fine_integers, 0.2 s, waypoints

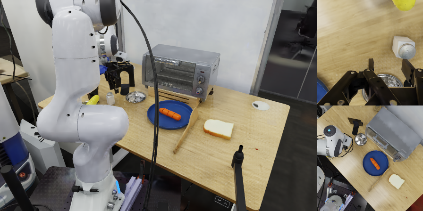R 549 84 106, -2 -2 -100, 72 70 -3, 51. Camera -505 -272 736, 82 9 -56, 11 -99 0
54902,8400,10636,-12187,-28823,449,5067

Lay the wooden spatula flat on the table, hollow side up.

52119,4495,10505,-11535,-29116,1185,5013
